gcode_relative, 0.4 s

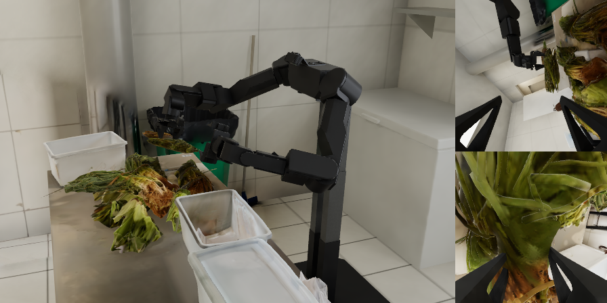R 585 -166 191, 31 25 -92, 93 11 35, 57. L 501 118 282, 19 -98 -2, 36 9 -93, 99. Camera 987 1685 833, -32 -88 -34, -94 34 0

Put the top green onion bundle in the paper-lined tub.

T1 G91 G1 X-44.7 Y12.4 Z40.6 A0.2 B0.0 C6.0 S16.2
